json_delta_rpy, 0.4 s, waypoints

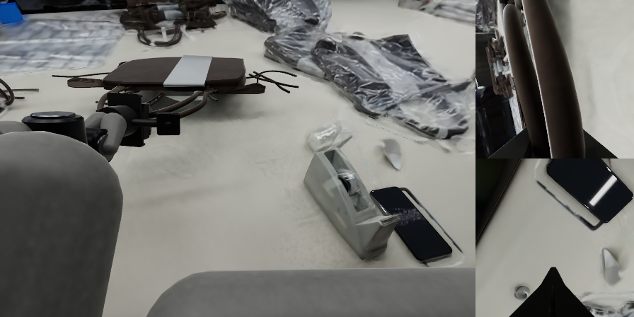R 315 -405 191, 0 1 -100, 64 77 1, 0. L 513 255 135, 86 -14 -49, -49 5 -87, 20. Base. Camera 62 59 452, 70 -2 -71, -2 -100 1

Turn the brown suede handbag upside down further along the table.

{"right": {"position": {"x": -0.1, "y": 0.1, "z": -0.2}, "rotation": {"roll": 0.0, "pitch": 0.1, "yaw": 0.0}}, "left": {"position": {"x": -3.8, "y": 0.1, "z": -60.6}, "rotation": {"roll": -0.2, "pitch": -1.5, "yaw": 0.6}, "grip": 0.00}, "base": {"forward": 0.0, "left": 0.0, "turn_left": 0.1}}
